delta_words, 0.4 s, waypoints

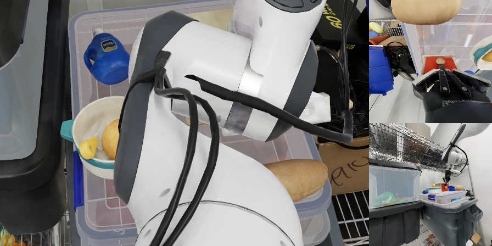R 76 662 573, -7 91 41, -98 0 -17, 0. Camera 1006, 0 79 61, 100 0 0

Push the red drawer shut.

R away 1 tipaway 1
